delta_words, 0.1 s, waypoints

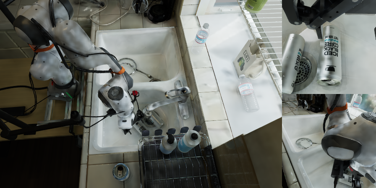R -26 1005 295, 24 96 -14, -73 8 -68, 87. Camera 931, 0 89 45, 100 0 0

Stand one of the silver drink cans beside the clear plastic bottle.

R right 22 down 34 away 10 tipright 1 open 1
